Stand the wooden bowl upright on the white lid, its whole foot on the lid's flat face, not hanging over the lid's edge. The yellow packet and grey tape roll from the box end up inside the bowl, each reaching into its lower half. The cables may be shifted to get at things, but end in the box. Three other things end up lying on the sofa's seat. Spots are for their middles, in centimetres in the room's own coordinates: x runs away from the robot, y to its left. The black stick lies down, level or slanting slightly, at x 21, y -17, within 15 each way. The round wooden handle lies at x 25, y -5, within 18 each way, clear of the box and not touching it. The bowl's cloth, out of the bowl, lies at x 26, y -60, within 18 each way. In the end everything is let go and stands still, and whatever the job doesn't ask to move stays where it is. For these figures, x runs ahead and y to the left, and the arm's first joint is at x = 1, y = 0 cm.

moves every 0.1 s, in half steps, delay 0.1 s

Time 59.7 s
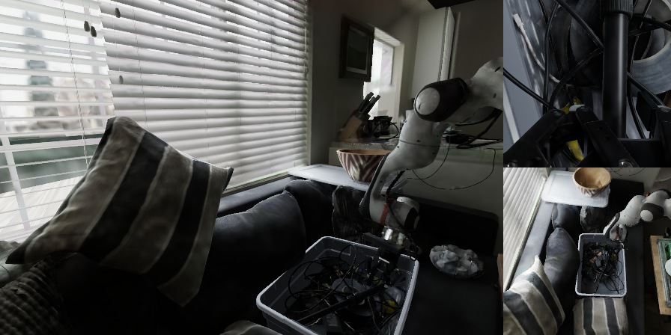C512 R605661448458587475450501587046e635496422

R497534512
R497528512
R499524512
R499518512
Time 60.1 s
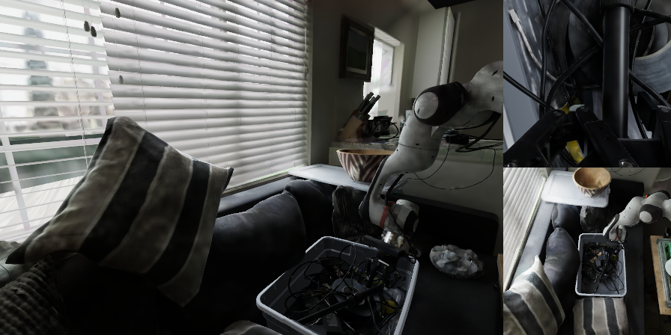C512 R604663448458587475450501587046e635499422

R499516510
R499514510
R499514510
R499514508500500500460
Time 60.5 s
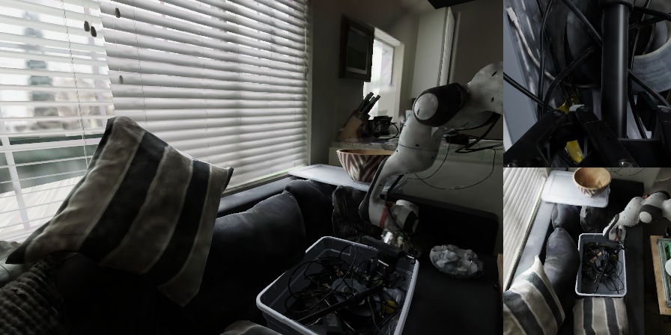C512 R604664449458587476450500587045e635500422

R500512506500500500460
R500508502500500500460
R498506498500500500466
R494504504500500500475
